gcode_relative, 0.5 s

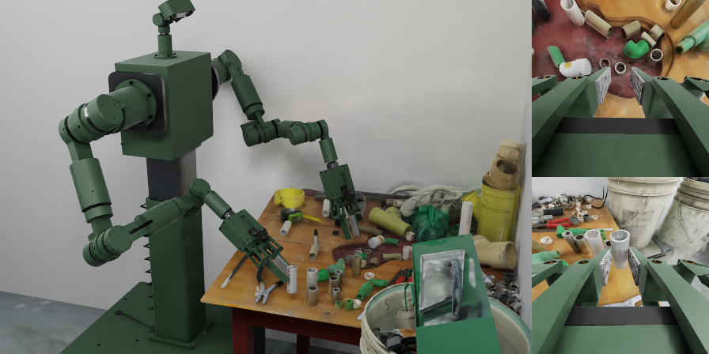R 514 -328 81, 82 -21 -53, -25 -97 0, 25. L 608 41 51, 37 -20 -91, -48 -88 0, 31. Camera 951 -1675 871, -32 88 -34, 94 35 0

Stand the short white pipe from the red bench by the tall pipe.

T1 G91 G1 X-0.5 Y5.2 Z-27.0 A0.0 B-0.1 C0.1 S18.2
T2 G91 G1 X20.7 Y-9.9 Z-40.8 A0.0 B0.0 C0.0 S33.2
